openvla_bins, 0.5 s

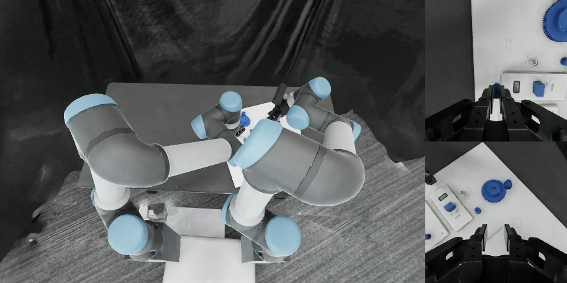R 258 -114 1092, -39 25 89, 42 -81 41, 25. L 80 -10 1108, 6 46 89, 96 -27 8, 9. Camera 1046, -2 -46 -89

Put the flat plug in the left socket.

128 128 128 128 128 128 75 149 127 132 126 173 107 1
